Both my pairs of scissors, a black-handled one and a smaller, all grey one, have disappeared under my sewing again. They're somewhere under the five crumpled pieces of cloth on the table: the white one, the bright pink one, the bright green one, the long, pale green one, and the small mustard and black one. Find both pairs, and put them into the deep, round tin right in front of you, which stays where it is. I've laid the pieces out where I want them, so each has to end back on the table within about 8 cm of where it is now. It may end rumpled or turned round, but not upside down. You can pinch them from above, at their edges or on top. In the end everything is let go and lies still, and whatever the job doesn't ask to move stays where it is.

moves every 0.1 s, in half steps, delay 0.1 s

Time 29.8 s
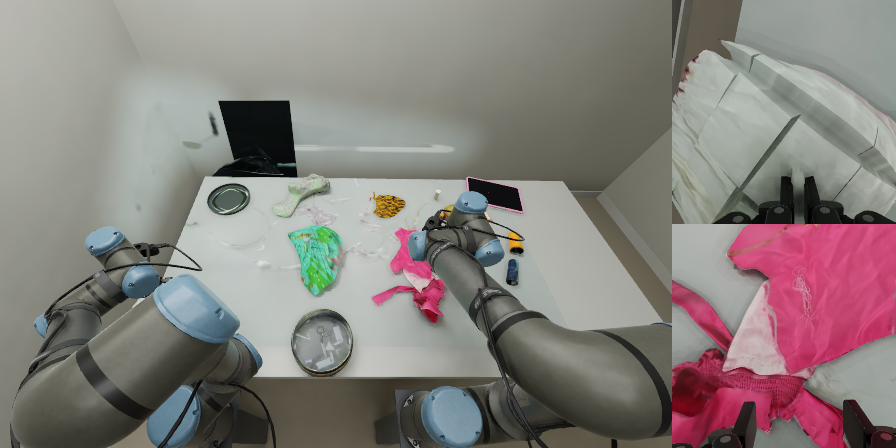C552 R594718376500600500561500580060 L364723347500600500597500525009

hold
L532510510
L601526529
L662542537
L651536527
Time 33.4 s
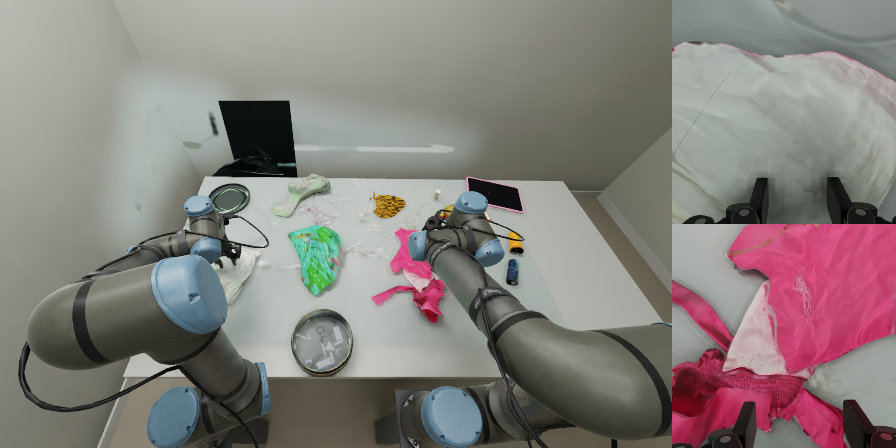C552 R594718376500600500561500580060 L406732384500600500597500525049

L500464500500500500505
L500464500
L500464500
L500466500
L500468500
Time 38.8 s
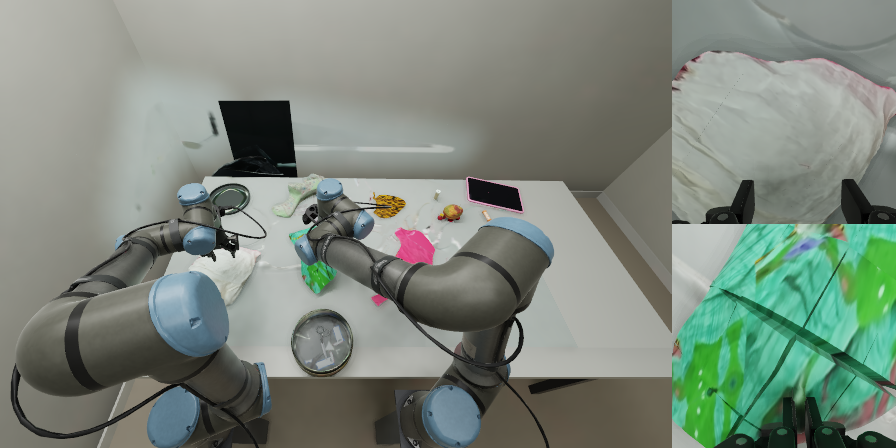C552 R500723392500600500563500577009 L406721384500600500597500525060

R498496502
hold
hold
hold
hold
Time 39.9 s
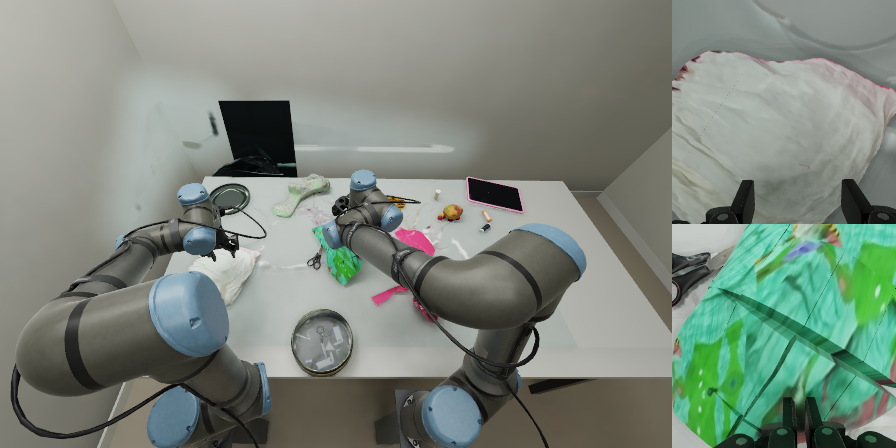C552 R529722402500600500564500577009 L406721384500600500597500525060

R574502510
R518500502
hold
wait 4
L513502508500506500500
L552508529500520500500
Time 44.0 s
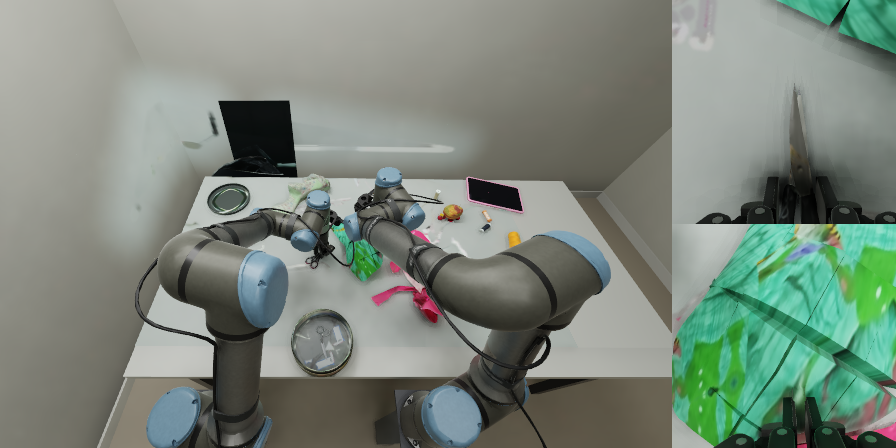C552 R543722404500600500563500577009 L489745403500600500582500443028

L500500500500500500473
L500500500500500500473
hold
hold
hold
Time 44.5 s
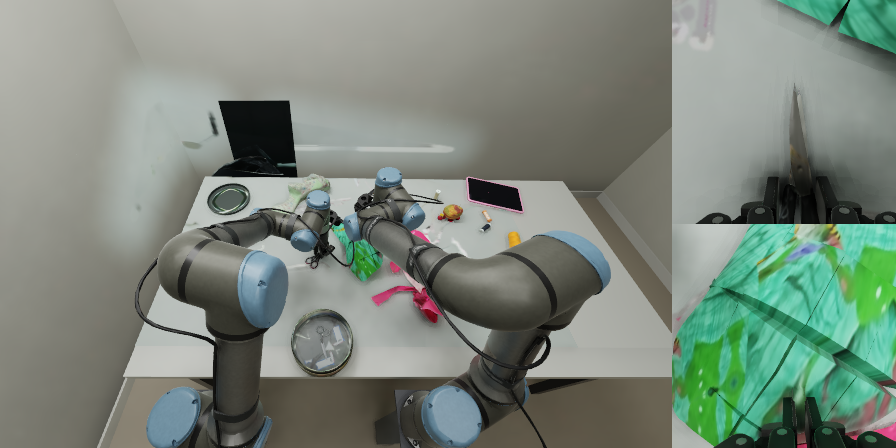C552 R543722404500600500563500577009 L489745403500600500582500443027

hold
L500488498
L499476494
L501466492
L501466492
L501466492
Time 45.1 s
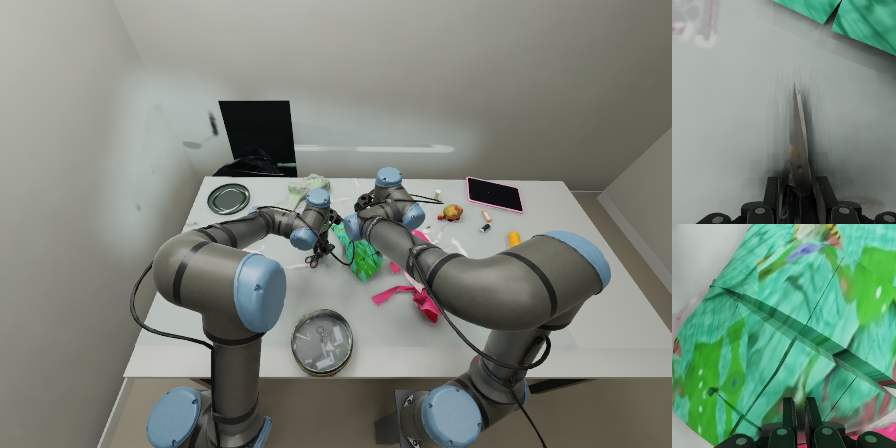C552 R543722404500600500563500577009 L488741401500600500582500443027

L501466494
L501466494
L501466494
L501476496
L502488498
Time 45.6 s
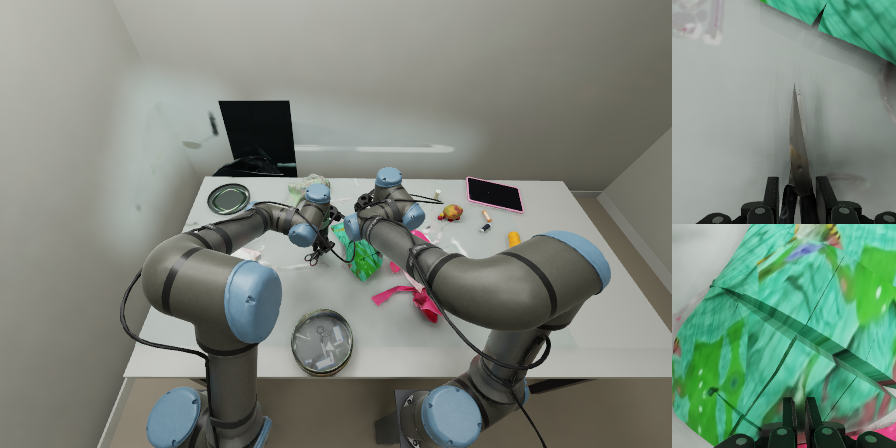C552 R543722404500600500563500577009 L488734400500600499582500443027

hold
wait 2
L504492487
L512476454502498498490
L524458404501498496490
L530442357501500492490
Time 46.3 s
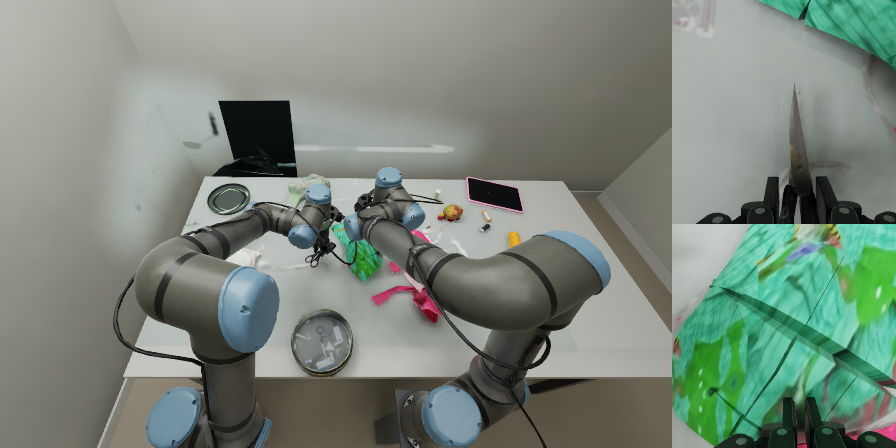C552 R543722404500600500563500577009 L490731394501600500583499444027

L531438318499500490490
L523442291499500490490
L513454278499500490490
L501470282499500490490
L493488297499500490490
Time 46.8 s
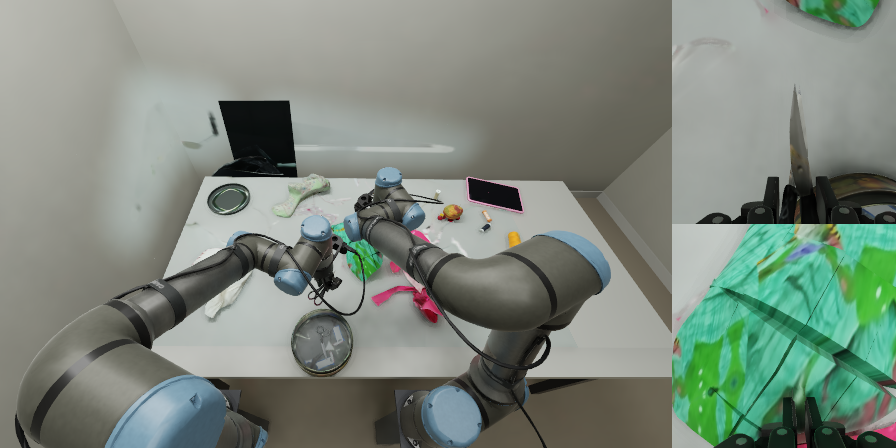C552 R543722404500600500563500577009 L495719351508600499583493444027

L487502324499500492490
L486508363499502492490
L489508417
L495504464
L499502492
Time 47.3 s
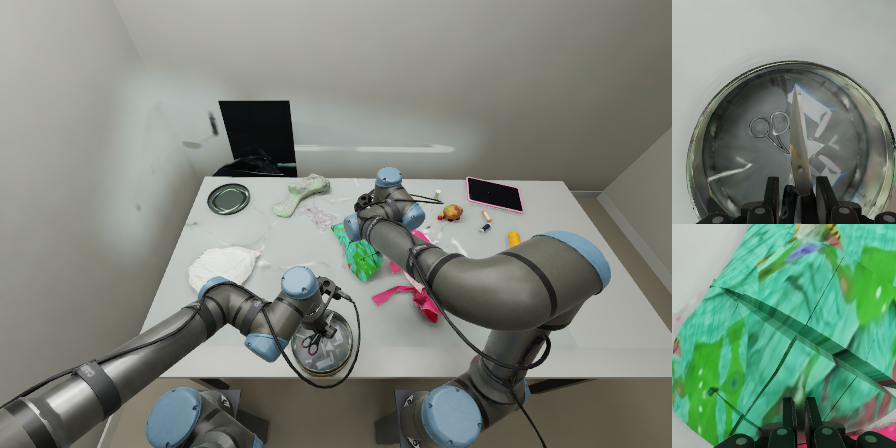C552 R543722404500600500563500577009 L493719318514599498582488443027

hold
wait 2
L502528502499498506490
L509590505500498516490
L510644501501500526490
L507634493503502524490
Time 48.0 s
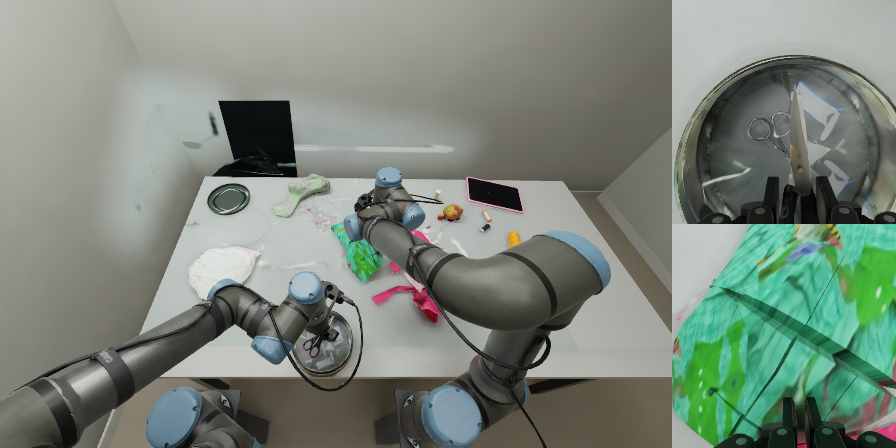C552 R543722404500600500563500577009 L494728318508600499583493444027

L501572494502500514490
L500520498
hold
hold
hold
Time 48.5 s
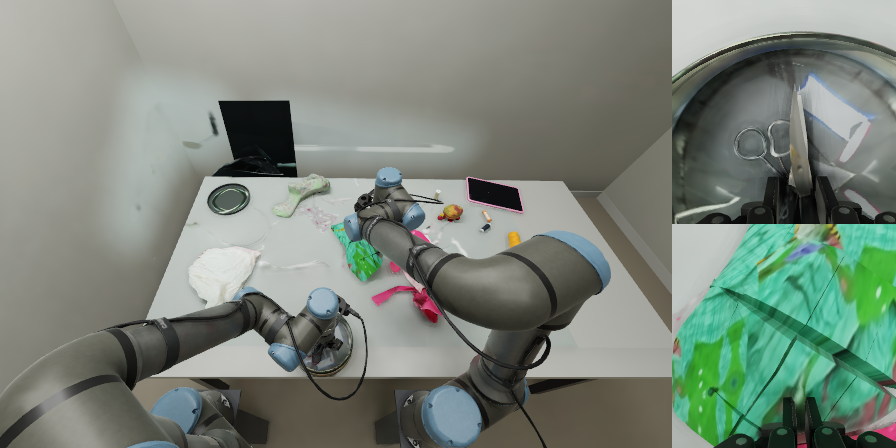C552 R543722404500600500563500577009 L494741317500600500583500444027

R473508497
R408524488
R329546470
R283560446
R294560434
R355544444
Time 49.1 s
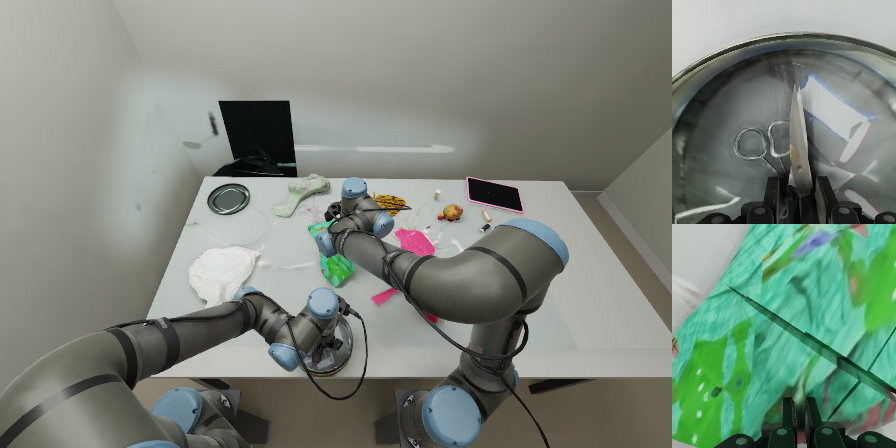C552 R513730398500600500563500577009 L494741317500600500583500444027

R434524470
R485508492
hold
hold
hold
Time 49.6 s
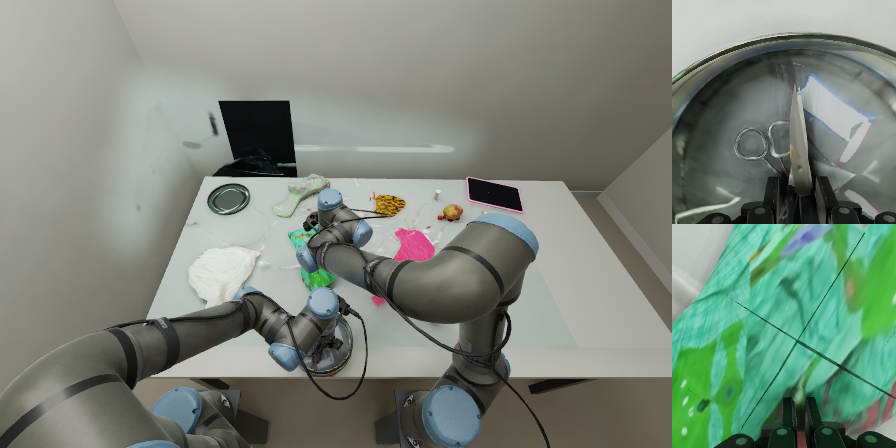C552 R500734393500600500563500577009 L494741317500600500583500444027

hold
hold
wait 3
R500500500500500500532 L500500500500500500518
R500500500500500500532 L500500500500500500518
R500500500500500500532 L500500500500500500518
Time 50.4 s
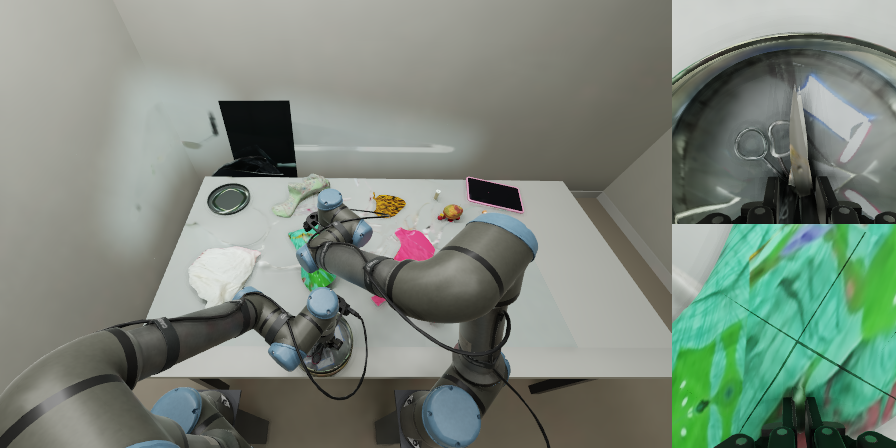C552 R500734393500600500563500577015 L494741317500600500583500444032

R500500500500500500520 L500500500500500500510
R500500500500500500509
hold
hold
hold
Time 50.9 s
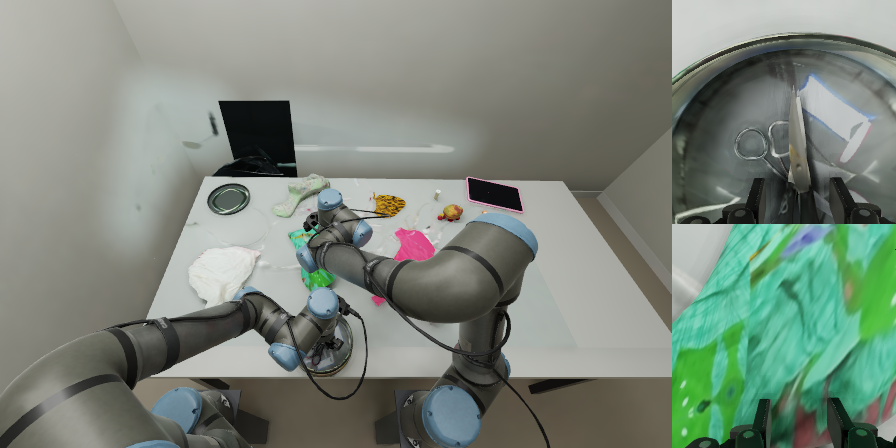C552 R500734393500600500563500577041 L494741317500600500583500444045

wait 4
R500488500 L500490500
R500476500 L500478500
R500466500 L502470500
R498464500 L502470500
R498464500 L500470500
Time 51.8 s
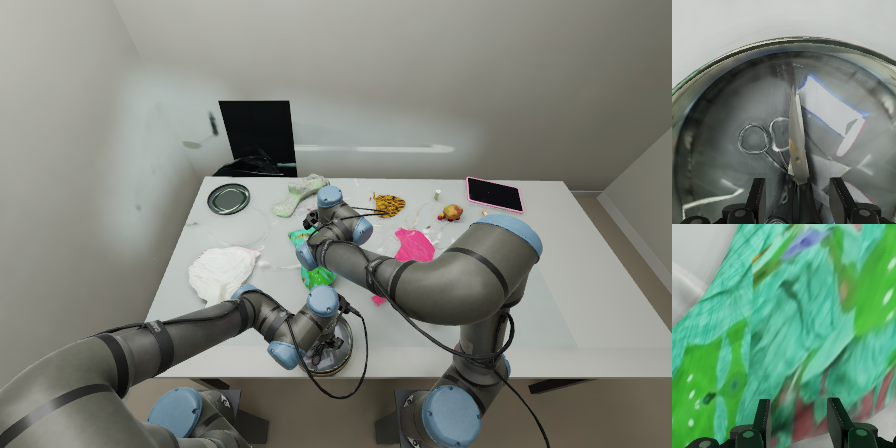C552 R500730393500600499563500577041 L494737317500600500583500444045

R498464500 L500468500
R500464500 L500470500
R500470500 L502476500
R504472501500498500520 L500476500502502500515
R509472505500500500520 L500474500502502500515
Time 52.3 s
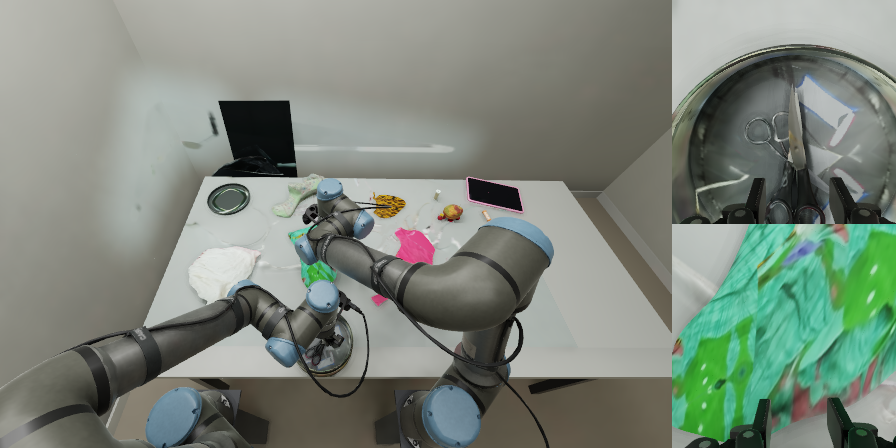C552 R500723393500600499563500577041 L494731317500600500583500444046

R513468506500500500519 L500470500500500500513
R515468508502500502507 L502472498
R515468506 L502470498
R515468508 L502472500
R515470506 L502470500
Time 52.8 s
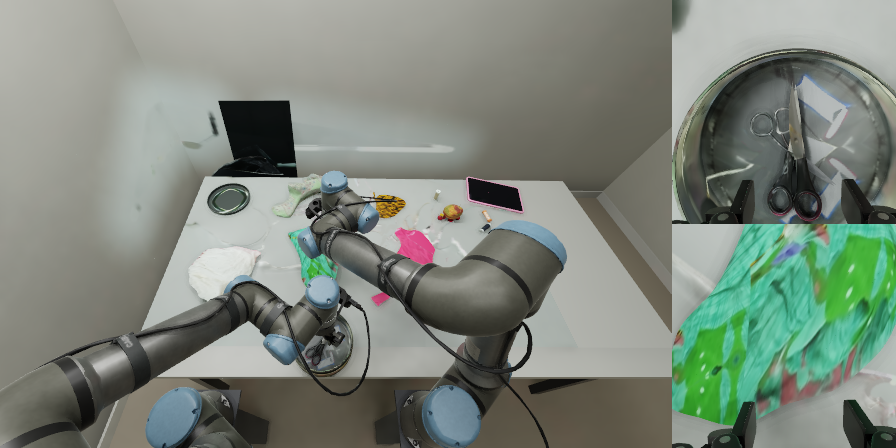C552 R503717394500600500563500578061 L494725317499600500583500444060

R515470506 L502474500
R508480503 L502482498
R504490503 L502492500
hold
hold
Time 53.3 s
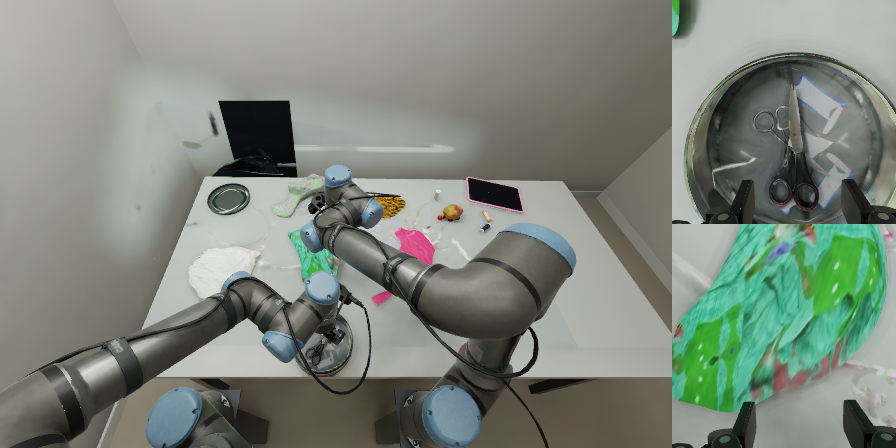C552 R505713395500600500563500578061 L494721318499600500583500444060

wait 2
R523488503
R584458509
R670422508
R743394492
R778384463
R777386431
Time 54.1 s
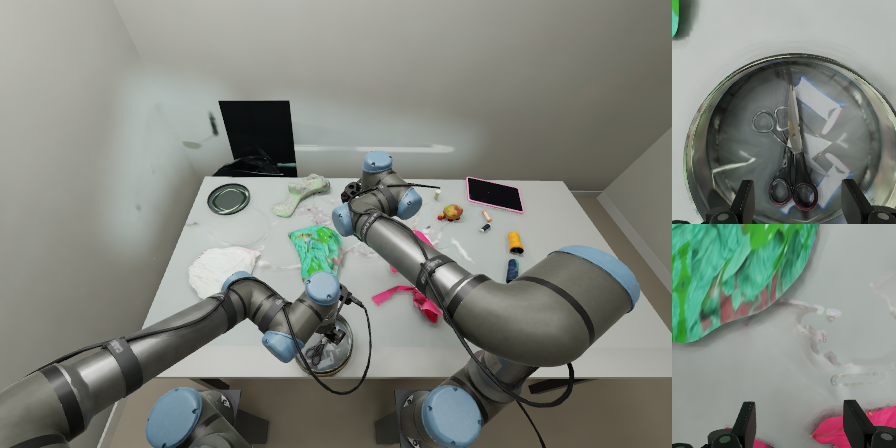C552 R537698395500600500563500578061 L494721317500600500583500444060

R748400409
R695422406
R622452429
R554480465
R513496490
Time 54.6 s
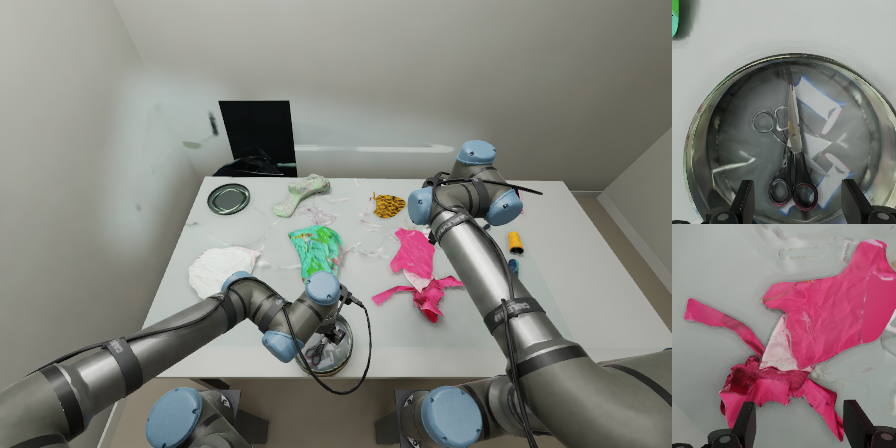C552 R583679378500600500563500578061 L494721317500600500583500444060

hold
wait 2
L495496507
L479484525
L454466552
L425448576
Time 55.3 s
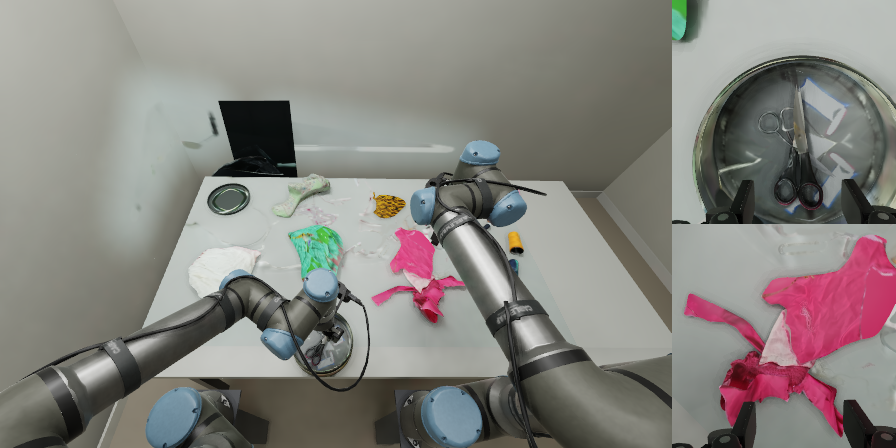C552 R583679378500600500563500578061 L492719320500600500583500444060

L399432590502500498500
L375420591
L356412584
L342406569
L333404548
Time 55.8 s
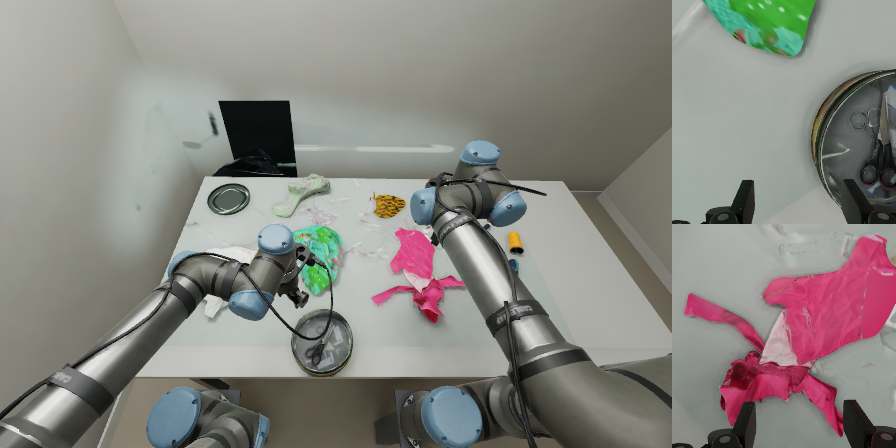C552 R583679378500600500563500578061 L466702339501600500583499444060

L332406526
L341412505
L357418489
L380428476
L405442470
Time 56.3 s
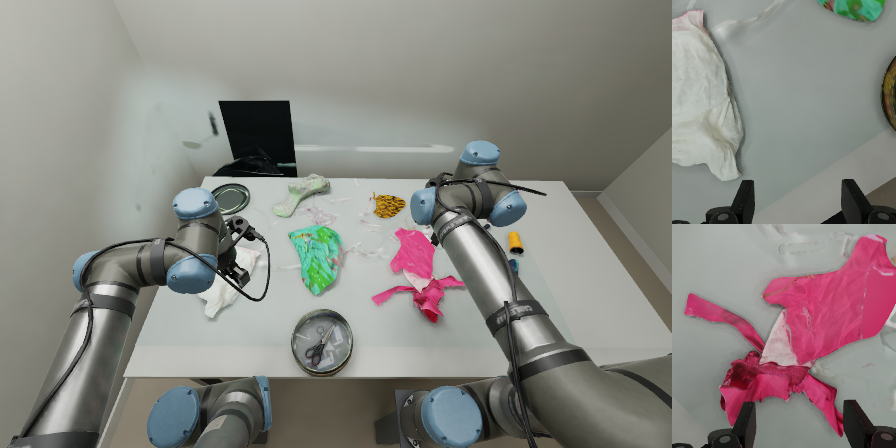C552 R583679378500600500563500578061 L431682342501600500583500444060

L432458473
L459474481
L481490492
L494498499
hold
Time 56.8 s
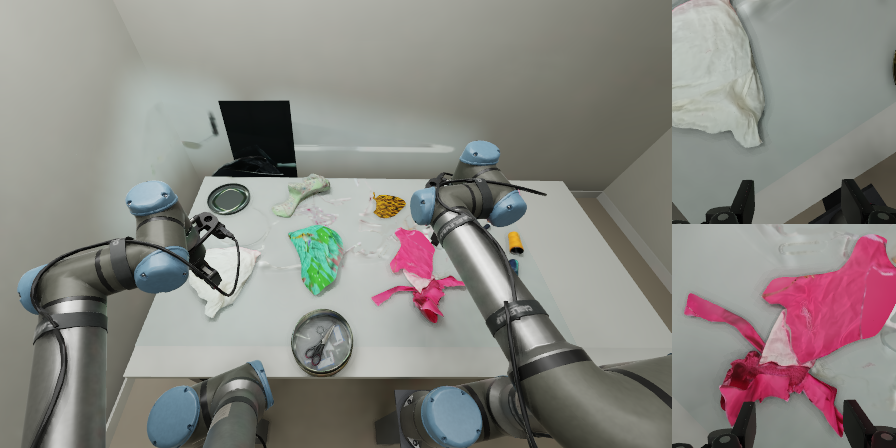C552 R583679378500600500563500578061 L419674338501600500583500444060

hold
hold
hold
hold
hold
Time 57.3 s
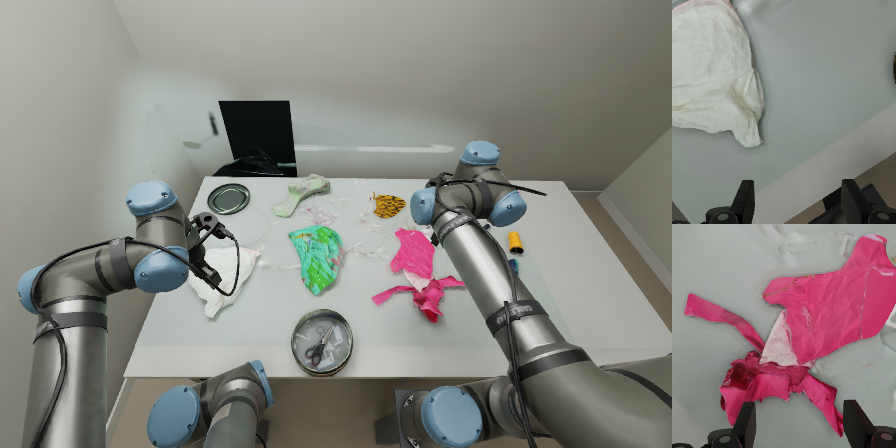C552 R583679378500600500563500578061 L419674338501600500583500444060

hold
hold
hold
hold
hold
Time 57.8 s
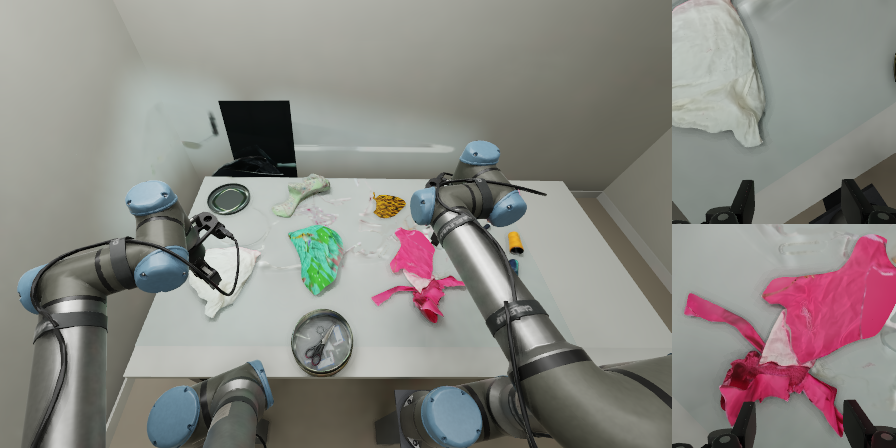C552 R583679378500600500563500578061 L419674338501600500583500444060

hold
hold
hold
hold
hold
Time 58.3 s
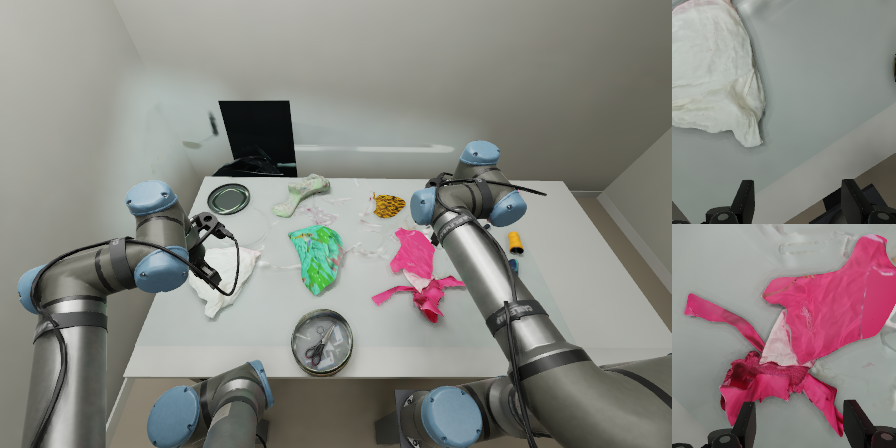C552 R583679378500600500563500578061 L419674338501600500583500444060

done
